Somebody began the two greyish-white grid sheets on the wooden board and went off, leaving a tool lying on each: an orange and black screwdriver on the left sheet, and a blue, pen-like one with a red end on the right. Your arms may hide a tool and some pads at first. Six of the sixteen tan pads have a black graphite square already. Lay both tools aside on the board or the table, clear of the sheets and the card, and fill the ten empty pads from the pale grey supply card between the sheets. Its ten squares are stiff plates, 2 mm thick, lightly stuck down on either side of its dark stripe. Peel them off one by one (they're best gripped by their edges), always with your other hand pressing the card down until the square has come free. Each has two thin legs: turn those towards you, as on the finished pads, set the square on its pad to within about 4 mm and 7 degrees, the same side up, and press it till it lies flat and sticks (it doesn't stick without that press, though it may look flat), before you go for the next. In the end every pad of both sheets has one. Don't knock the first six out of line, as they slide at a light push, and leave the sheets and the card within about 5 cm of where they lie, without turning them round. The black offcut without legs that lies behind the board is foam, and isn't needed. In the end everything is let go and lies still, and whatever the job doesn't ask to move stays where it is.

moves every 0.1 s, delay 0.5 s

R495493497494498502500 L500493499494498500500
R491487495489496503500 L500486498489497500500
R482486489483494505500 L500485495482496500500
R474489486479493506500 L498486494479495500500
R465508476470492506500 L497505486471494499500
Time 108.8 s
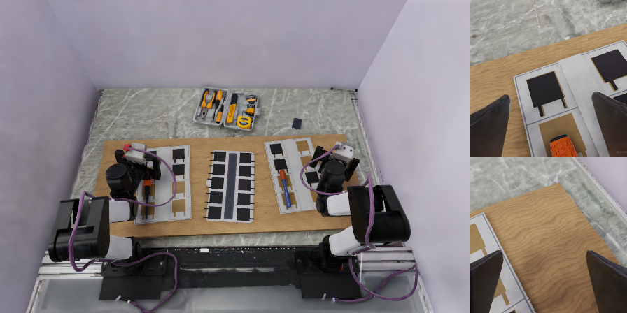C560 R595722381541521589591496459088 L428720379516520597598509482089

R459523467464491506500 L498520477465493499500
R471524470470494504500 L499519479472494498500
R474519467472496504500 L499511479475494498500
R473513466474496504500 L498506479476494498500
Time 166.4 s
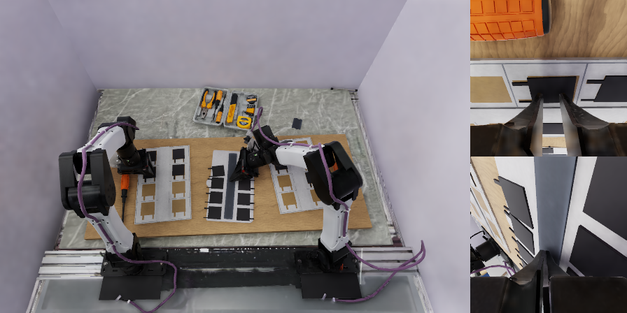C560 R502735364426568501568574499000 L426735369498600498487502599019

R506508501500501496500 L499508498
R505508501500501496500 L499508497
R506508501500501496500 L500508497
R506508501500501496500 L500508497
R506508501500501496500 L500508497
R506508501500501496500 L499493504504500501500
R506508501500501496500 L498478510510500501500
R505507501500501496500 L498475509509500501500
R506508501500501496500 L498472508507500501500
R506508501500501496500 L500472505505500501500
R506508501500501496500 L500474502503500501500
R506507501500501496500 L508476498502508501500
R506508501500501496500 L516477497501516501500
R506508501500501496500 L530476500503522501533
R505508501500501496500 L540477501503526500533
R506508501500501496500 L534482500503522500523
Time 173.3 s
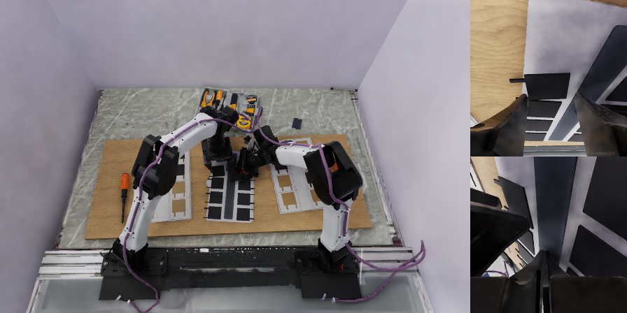C560 R502735364426568501568574499000 L491734374502600503599498516051

R506508501500501496500
R506508501500501496500 L499504498
R505508501500501496500 L498507497498500501500
R505507501500501496500 L497508496
R506508501500501496500 L496510495497500502500
R506508501500501496500 L496512494497500502500
R505508501500501496500 L495514494496500503500
R505507501500501496500 L495517493495500503500
R506507501500501496500 L495516493496500503500
R506508501500501496500 L495516493496500503500
R505508501500501496500 L495516493496500503500
R505508501500501496500 L496515494496500503500
R505508501500501496500 L496515494496500503500
R505507501500501496500 L496514495496500502500
R506508501500501496500 L497513495496500502500
R505508501500501496500 L498511497497500502500
R506508501500501496500 L499508499
R505508501500501496500 L499505499
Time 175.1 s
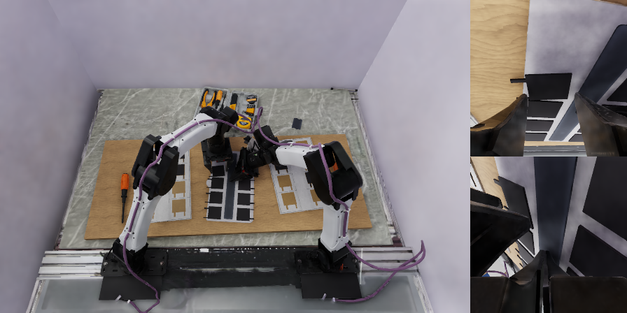C560 R502735364426568501568574499000 L491734374501600502599499516051

R505508501500501496500 L499505499
R506508501500501496500 L499505499
R505507501500501496500 L499505499
R505508501500501496500 L499505499
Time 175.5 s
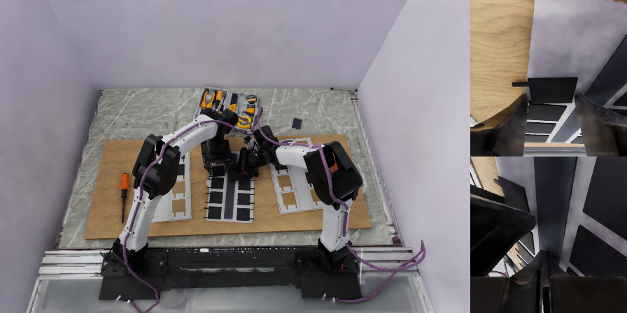C560 R502735364426568501568574499000 L490736373500600500599500516051

R505508501500501496500 L500505499
R505508501500501496500 L500505499
R506507501500501496500 L500505499
R506507501500501496500 L499505499
R505508501500501496500 L499505499
R505508501500501496500 L499505499499500501485
R506508501500501496500 L500505499499500501485
R506508501500501496500 L499504499499500501489
R506508501500501496500 L498505500499500501493
R506507501500501496500 L498505500499500501493
R505507501500501496500 L498505500499500502493
R505508501500501496500 L501491503502500500490
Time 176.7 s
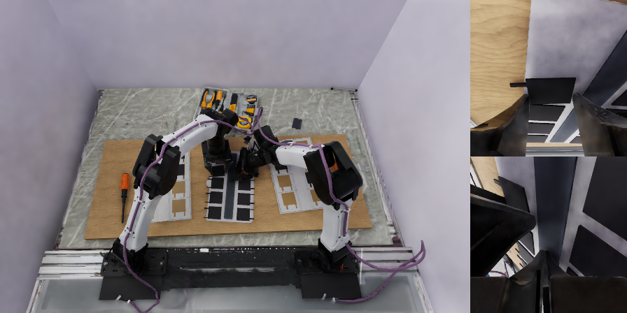C560 R502735364426568501568574499000 L491736373501600500599499516045

R505508501500501496500 L504478507505499497490
R506508501500501496500 L504474507505499497490
R506508501500501496500 L503469506505500497490
R505507501500501496500 L503467506505500498490
R505508501500501496500 L501468504504500498490
R506508501500501496500 L500471502503500499490
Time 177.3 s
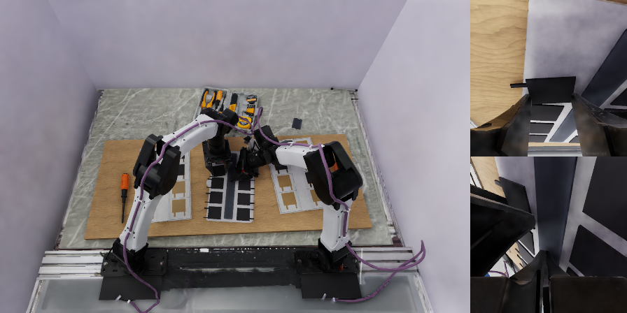C560 R502735364426568501568574499000 L491736373501600500599499516044

R506508501500501496500 L499473500503500499490
R505508501500501496500 L491475497502491499490
R505508501500501496500 L482477495502483499490
R505508501500501496500 L469476491502477499490
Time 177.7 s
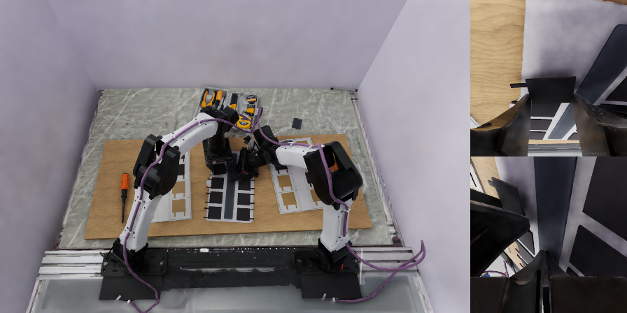C560 R502735364426568501568574499000 L491734374502600501599498516044

R506508501500501496500 L461471491504474498490
R505508501500501496500 L467466500508477496490
R506508501500501496500 L468467503511479495490
R505508501500501496500 L468473501510480496490
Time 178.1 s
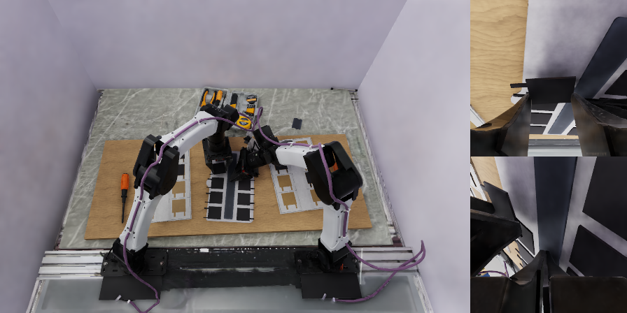C560 R502735364426568501568574499000 L491733372500600499598500518044

R505508501500501496500 L464479497508481497490
R505508501500501496500 L460479498508479497490
R505508501500501496500 L459479498509479497490
R506508501500501496500 L460479497509480498490
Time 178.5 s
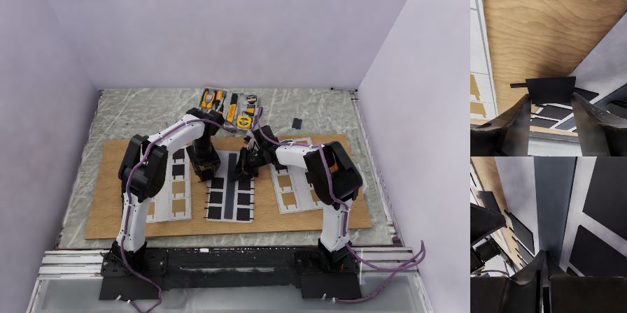C560 R502735364426568501568574499000 L479732367497600494592505538044

R506508501500501496500 L459480497509480498490
R505508501500501496500 L458482497509480498490
R506508501500501496500 L460484496508481499490
R505508501500501496500 L459485495508479499490
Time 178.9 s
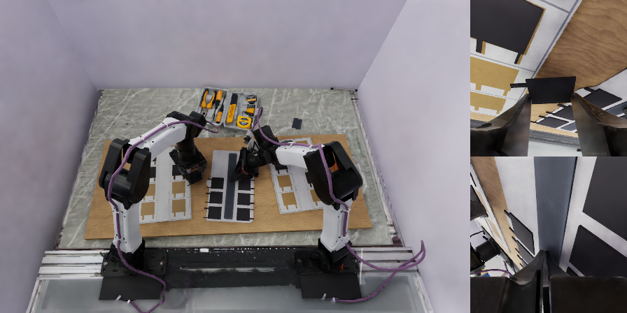C560 R502735364426568501568574499000 L467731363498600494584505555044

R505508501500501496500 L459486495508477500490
R505508501500501496500 L468487497507481500490
R505508501500501496500 L470488498507480500490
R506508501500501496500 L473489498507478501490
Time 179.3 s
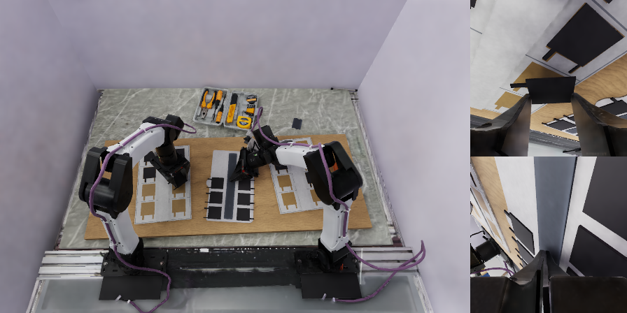C560 R502735364426568501568574499000 L454730359499600495571504570044

R506508501500501496500 L479490498506482501490
R505508501500501496500 L479489499507480501490
R505508501500501496500 L481489501507478501490
R505508501500501496500 L482490499506474501490
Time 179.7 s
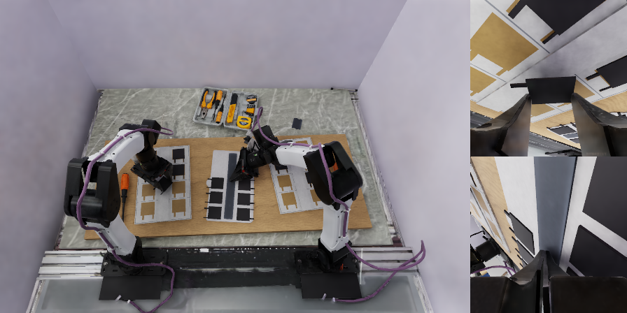C560 R502735364426568501568574499000 L442730356500600496555503583044

R505507501500501496500 L484488500506471501490
R506508501500501496500 L488492502506473501490
R505508501500501496500 L491495502505477502490
R505508501500501496500 L492498503505481502490
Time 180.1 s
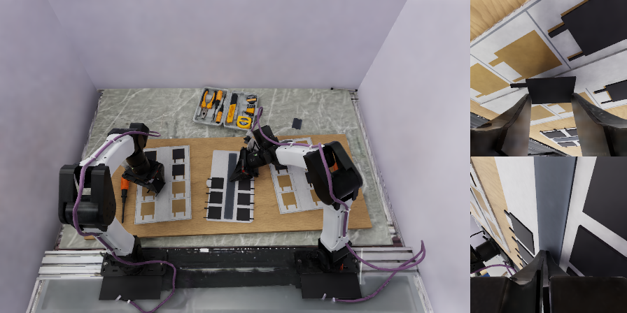C560 R502735364426568501568574499000 L436731354500600496538503593044

R505508501500501496500 L492498504505484502490
R505508501500501496500 L492495505505488502490
R505508501500501496500 L492495505505486502490
R506508501500501496500 L492496504505484502490
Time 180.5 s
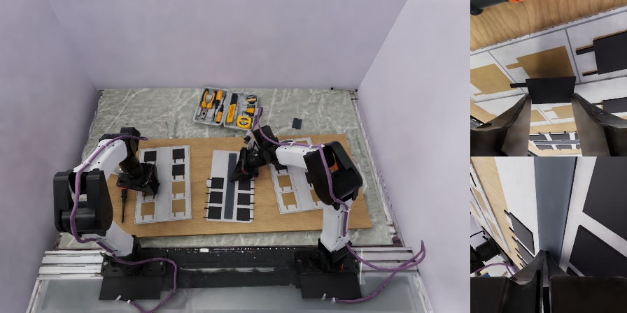C560 R502735364426568501568574499000 L432732352501600496517504599044

R505508501500501496500 L492498502505482502490
R505508501500501496500 L492496502505486502490
R505508501500501496500 L492495503505489503490
R505508501500501496500 L491495504504493503490
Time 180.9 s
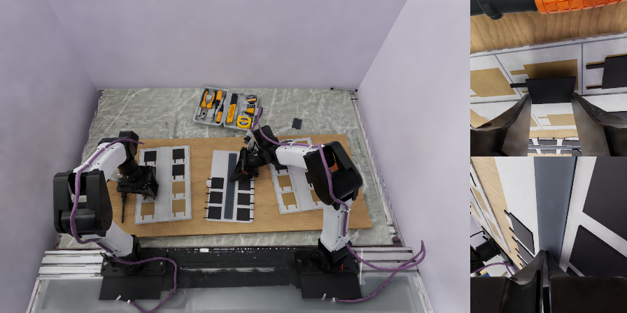C560 R502735364426568501568574499000 L431734352501600495504505600044

R506508501500501496500 L491495503504494503490
R506508501500501496500 L491495502504495503490
R505508501500501496500 L491495502503495504490
R505508501500501496500 L491495502503497504490
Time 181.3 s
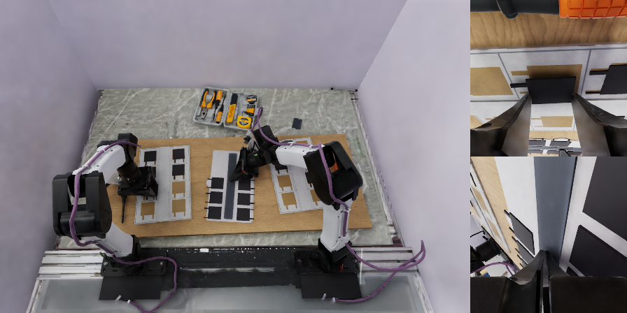C560 R502735364426568501568574499000 L432735351502600496492504600044

R505508501500501496500 L495493503503499503490
R505508501500501496500 L499493502
R506508501500501496500 L500496501
R505508501500501496500 L501498500
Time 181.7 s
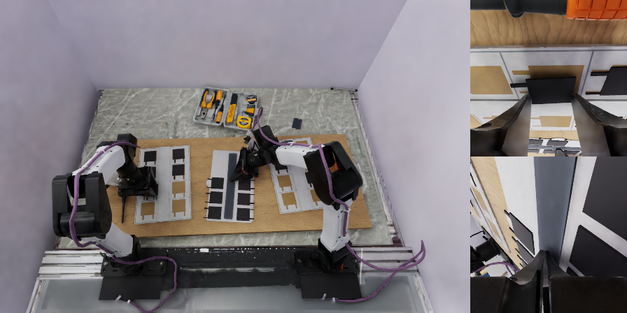C560 R502735364426568501568574499000 L431735351502600496489504599044

R505508501500501496500
R505508501500501496500
R505507501500501496500
R505508501500501496500
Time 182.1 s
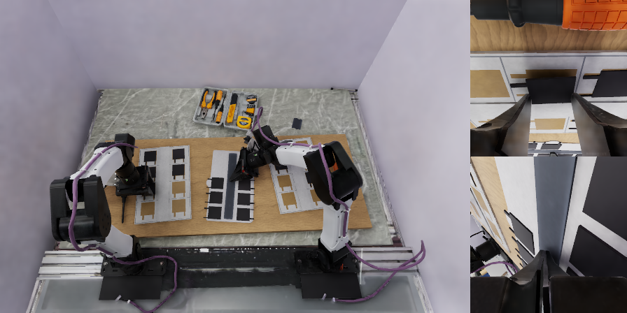C560 R502735364426568501568574499000 L429734352498600499486500599044

R505508501500501496500 L500503499
R505508501500501496500 L498505499
R505508501500501496500 L498505499
R505508501500501496500 L498506499500501499490
R505508501500501496500 L499506499
R506508501500501496500 L500506499
R505508501500501496500 L501506499
R505508501500501496500 L501505499
R506508501500501496500 L501505499
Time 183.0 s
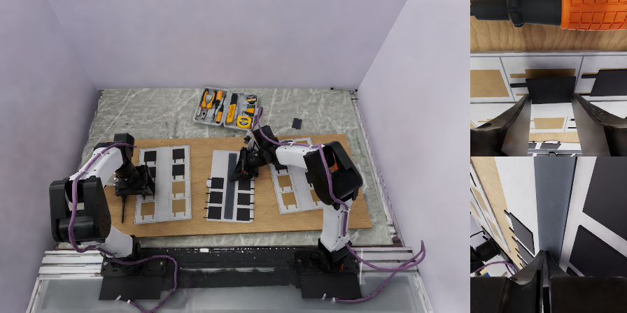C560 R502735364426568501568574499000 L429733352498600500486500599044

R505508501500501496500 L501504499
R505508501500501496500 L501503499
R505508501500501496500 L501502499
R505508501500501496500
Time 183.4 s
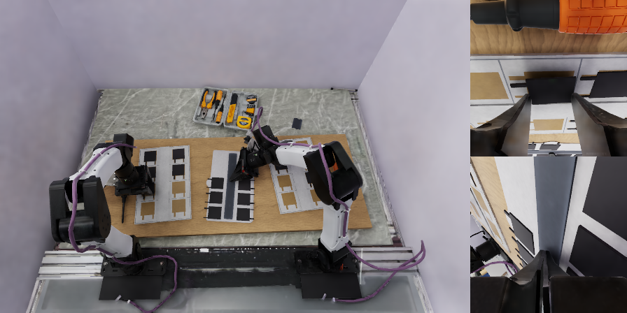C560 R502735364426568501568574499000 L428734352498600501486499599044

R505508501500501496500
R505507501500501496500
R505507501500501496500
R505508501500501496500
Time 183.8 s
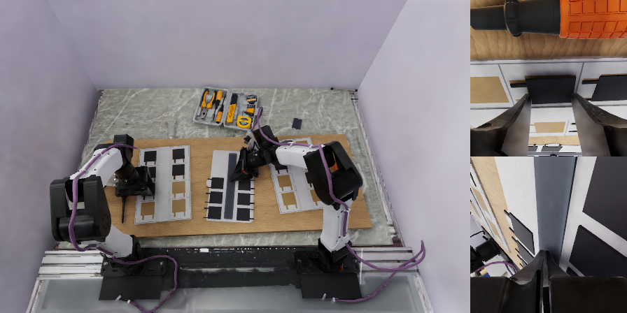C560 R502735364426568501568574499000 L428735352498600500487500599044

R505508501500501496500
R505508501500501496500 L500500500500500500518
R505508501500501496500 L500500500500500500518
R505508501500501496500 L500500500500500500515
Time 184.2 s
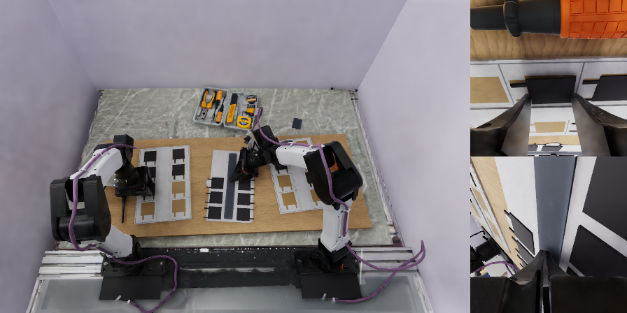C560 R502735364426568501568574499000 L428735352499600500487500599044

R505507501500501496500
R505508501500501496500
R505508501500501496500
R505508501500501496500
R505508501500501496500 L500491503505500501500
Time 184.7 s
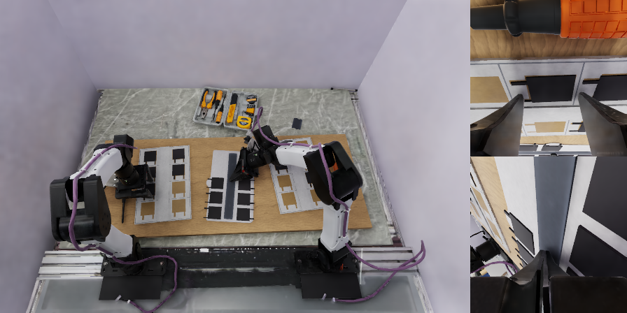C560 R502735364426568501568574499000 L428735352499600500487500599060

R505508501500501496500 L500483506509500501500
R505507501500501496500 L500482506509500501500
R505508501500501496500 L500483507509500501500
R505508501500501496500 L500490505505500501500
R505508501500501496500 L500497503
R505508501500501496500 L500498502501500500460
R505508501500501496500 L500498502501500500460
R505508501500501496500 L501498502501500500469
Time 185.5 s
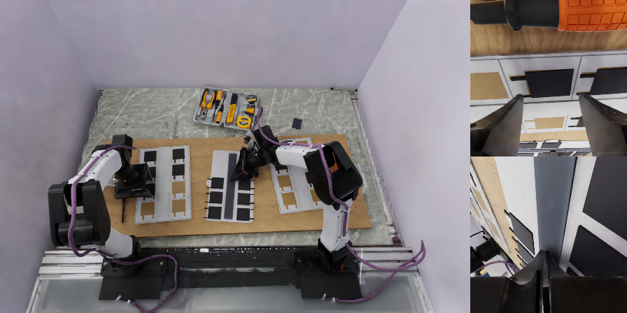C560 R502735364426568501568574499000 L428732353499600505487494599060

R505508501500501496500 L500498502
R505508501500501496500 L500498502
R505507501500501496500 L500498502
R505507501500501496500 L500498502
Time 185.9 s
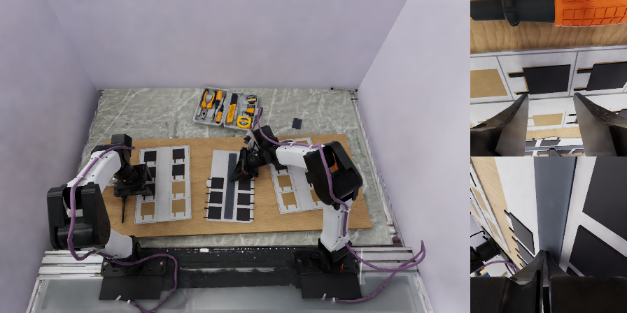C560 R502735364426568501568574499000 L428732353499600506487494599035

R505507501500501496500 L500498502
R505508501500501496500 L501503500499500500500
R505508501500501496500 L501506498497500500500
R505508501500501496500 L501509497495500500500
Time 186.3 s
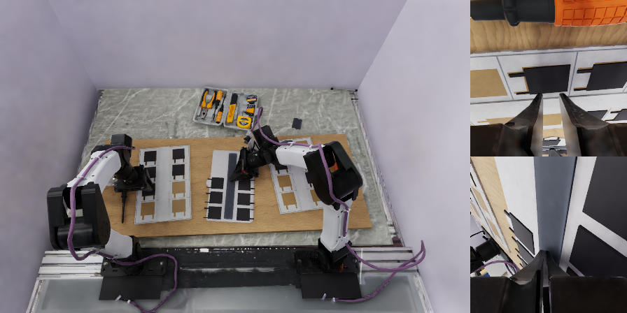C560 R502735364426568501568574499000 L428732353499600506487494599018

R505507501500501496500 L501512496494500500500
R505508501500501496500 L501510497495500500500
R505508501500501496500 L501508498496500500500
R505508501500501496500 L500508498496500500500
R505508501500501496500 L501509497495500500500
R506508501500501496500 L501508497496500500500
R505508501500501496500 L501508497496500500500
R505508501500501496500 L501508497496500500500
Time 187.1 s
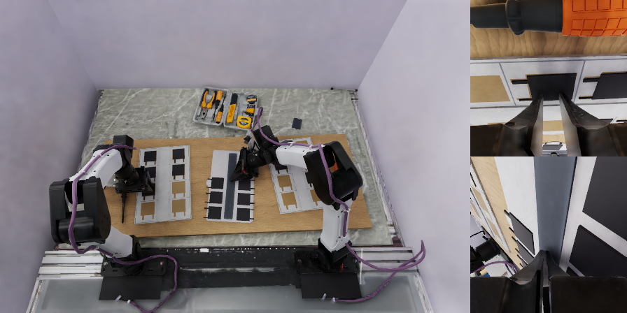C560 R502735364426568501568574499000 L428735352499600501487499599018

R505507501500501496500 L501508497496500500500
R505508501500501496500 L501508497497500500500
R505507501500501496500 L501508497497500500500
R505508501500501496500 L501508497497500500500
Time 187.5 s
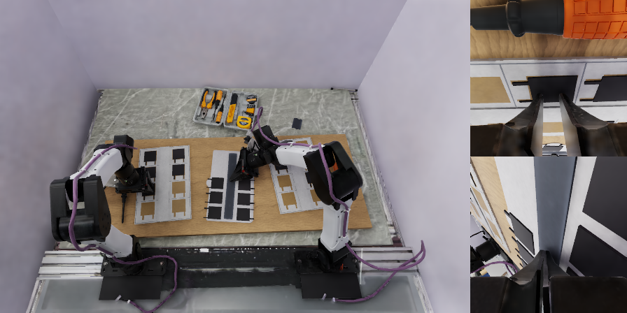C560 R502735364426568501568574499000 L429735352499600500487500599018

R505508501500501496500 L501508497496500500500
R505508501500501496500 L501508497496500500500
R505508501500501496500 L501508497496500500500
R505507501500501496500 L501508497497500500500
R505508501500501496500 L501508497497500500500
R505508501500501496500 L501508497497500500500
R505507501500501496500 L501508497497500500500
R505508501500501496500 L500495503503500501500
R505508501500501496500 L499481510509500501500
R505508501500501496500 L499478509507500501500
R506508501500501496500 L500477508506500501500
R505508501500501496500 L500480504502500501500
R505507501500501496500 L500484499498500500500
R505508501500501496500 L507486497497508500500
R505508501500501496500 L513486498498516501500
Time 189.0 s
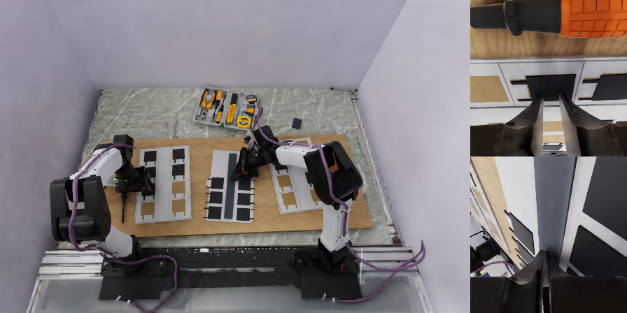C560 R502735364426568501568574499000 L428734353499600502487498599018

R505508501500501496500 L524487500499523501534
R505507501500501496500 L532488502499526501534
R505507501500501496500 L539491504499527501524
R505508501500501496500 L542494505499526501500
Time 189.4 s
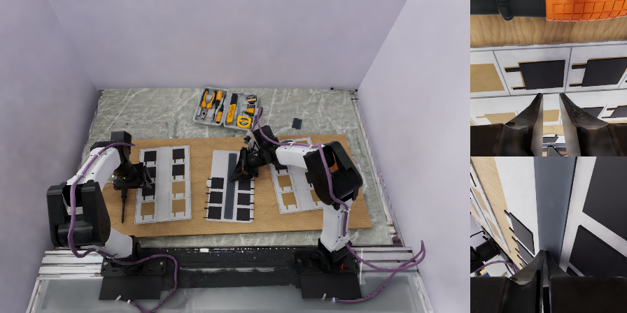C560 R502735364426568501568574499000 L428730354499600504487496599018

R505508501500501496500 L532496504499519501500
R505508501500501496500 L532497504499518501500
R505507501500501496500 L535496505499518501500
R505508501500501496500 L531496506500516501500
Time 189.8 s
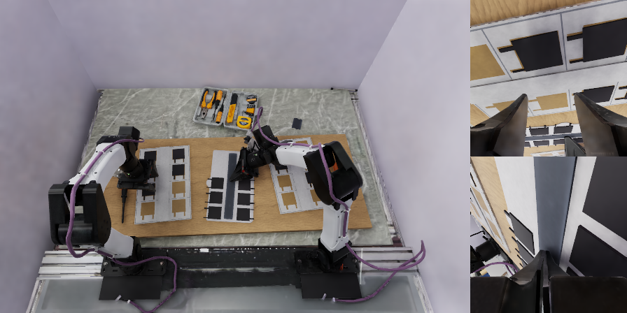C560 R502735364426568501568574499000 L435726355499600505507495600051

R505508501500501496500 L536497506500518501500
R505508501500501496500 L537497506500519501500
R505508501500501496500 L532497506500516501500
R505508501500501496500 L536498506501519501500
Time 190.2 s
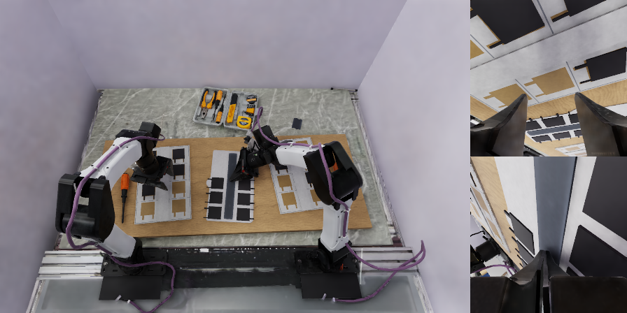C560 R502735364426568501568574499000 L447726356500600505528495596052

R505508501500501496500 L537498505501520501500
R505508501500501496500 L531497506501517501500
R505507501500501496500 L534498506501519501500
R505508501500501496500 L534499505500521501500
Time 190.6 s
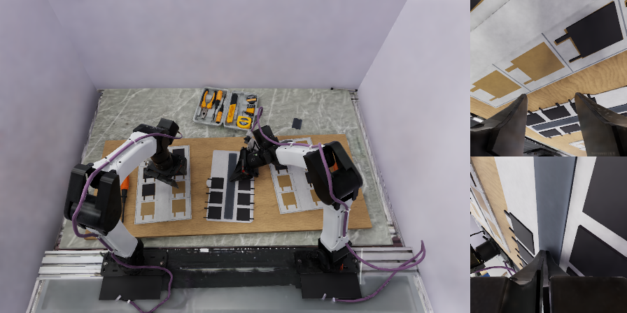C560 R502735364426568501568574499000 L458725358501600505545495589052

R505508501500501496500 L536500506501524501500
R505508501500501496500 L537501505501527502500
R505508501500501496500 L530502502501528502500
R505508501500501496500 L525501502501528502500
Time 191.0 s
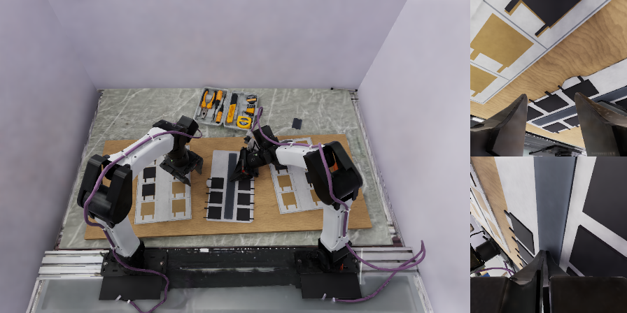C560 R502735364426568501568574499000 L469725360502600506561494579052

R505508501500501496500 L519501502501528502500
R505508501500501496500 L516501501501528502500
R505508501500501496500 L513500500501529502500
R505508501500501496500 L510500500501530502500
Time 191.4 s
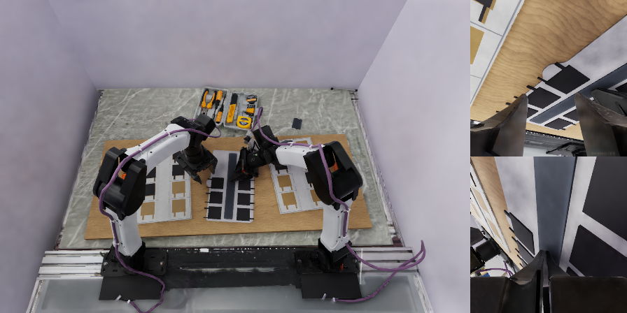C560 R502735364426568501568574499000 L480726363503600506577493564052

R505508501500501496500 L508505498500527502500
R505508501500501496500 L507509496500523502500
R505508501500501496500 L506511495499519503500
R505508501500501496500 L506511495499516502500
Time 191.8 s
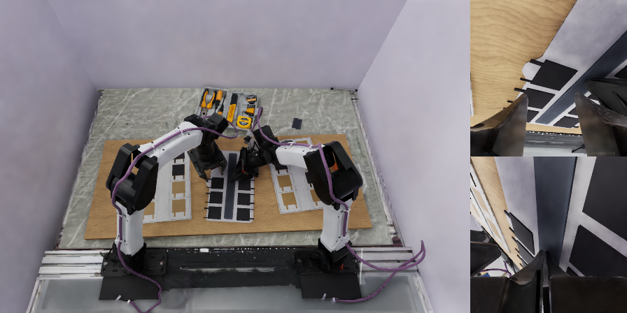C560 R502735364426568501568574499000 L487727364504600506590493543052

R505508501500501496500 L505508497499512502500
R505508501500501496500 L505507499500512501500
R505508501500501496500 L505507499500513501500
R505507501500501496500 L507508499500515500500
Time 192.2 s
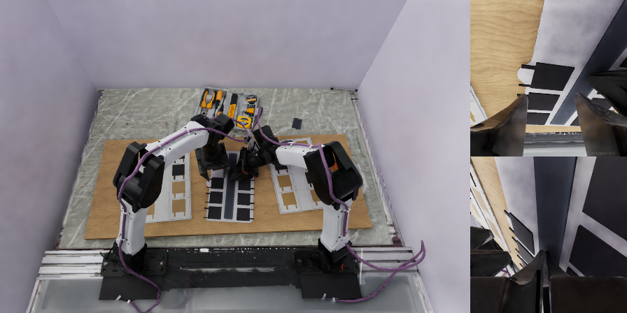C560 R502735364426568501568574499000 L489729363504600505598495518052

R505507501500501496500 L507508499500515500500
R505508501500501496500 L507505501501511500500
R505508501500501496500 L507502502502507499500
R505507501500501496500 L507500503502504499500
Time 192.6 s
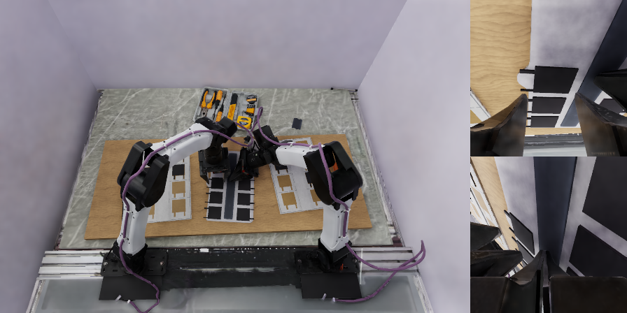C560 R502735364426568501568574499000 L489731362503600503600497509052

R505508501500501496500 L507500503502503499500
R505508501500501496500 L506500503502503499500
R505507501500501496500 L506500503
R505508501500501496500 L504500503
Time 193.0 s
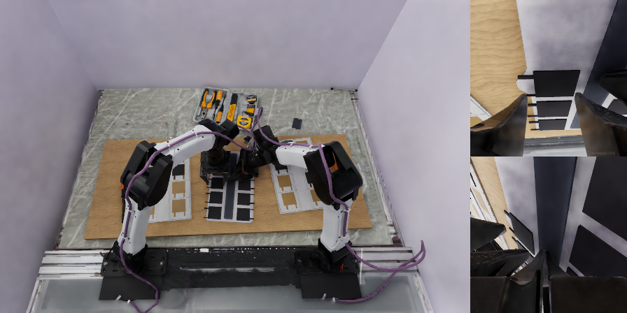C560 R502735364426568501568574499000 L489734361502600501600498499052

R505508501500501496500 L502500502
R505508501500501496500
R505507501500501496500
R505507501500501496500
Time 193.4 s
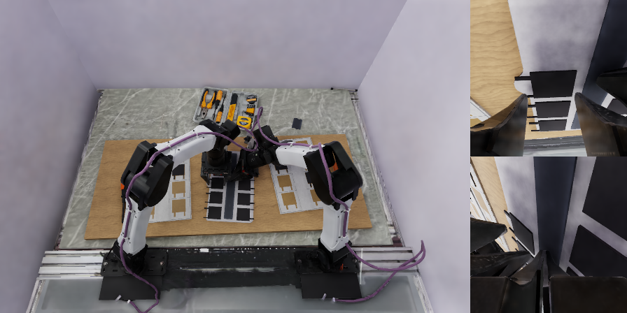C560 R502735364426568501568574499000 L490734361502600502600498496052

R505508501500501496500
R505507501500501496500
R505507501500501496500 L499502499499499501500
R505507501500501496500 L499505498498499501500
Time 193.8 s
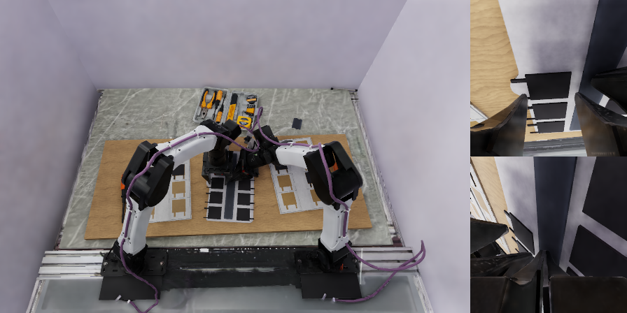C560 R502735364426568501568574499000 L491734361503600503600497495052

R505508501500501496500 L498507498498499502500
R505508501500501496500 L498508497497500502500
R505508501500501496500 L498508497497500502500
R505507501500501496500 L498508497497500502500
R505508501500501496500 L498505498
R505508501500501496500 L498505498
R505508501500501496500 L498505498
R505507501500501496500 L498505498
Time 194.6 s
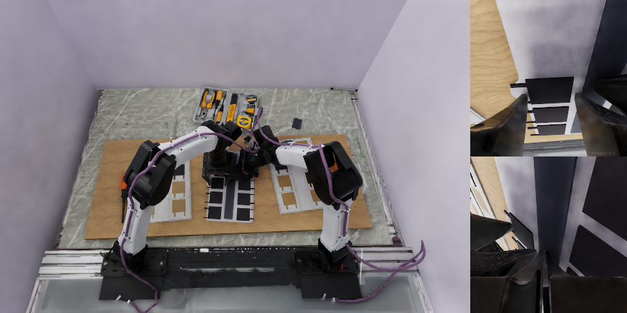C560 R502735364426568501568574499000 L490736361502600501600499495052

R505508501500501496500 L498505498
R505508501500501496500 L498505498
R505508501500501496500 L498505498
R505508501500501496500 L498505498
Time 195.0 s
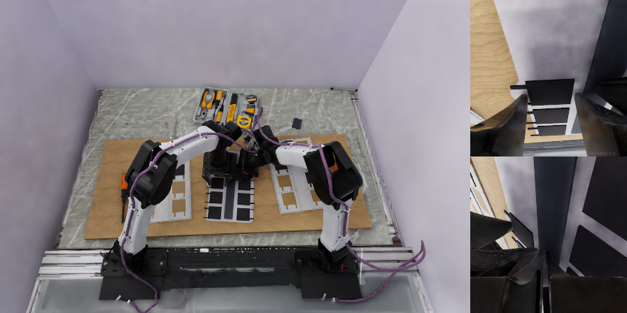C560 R502735364426568501568574499000 L490736361501600500600499494052

R505507501500501496500 L498505498
R505508501500501496500 L498505498
R505508501500501496500 L498505498
R505508501500501496500 L498504498
R505508501500501496500 L498505498
R505508501500501496500 L498504498499499501484
R505507501500501496500 L498504498499499501484
R505507501500501496500 L498505498499499501489
R505507501500501496500 L497504498499499501493
R505508501500501496500 L498504498499500501493
R505508501500501496500 L498504498499500501493
R505508501500501496500 L502492502502500499490
R505508501500501496500 L506479507505499497490
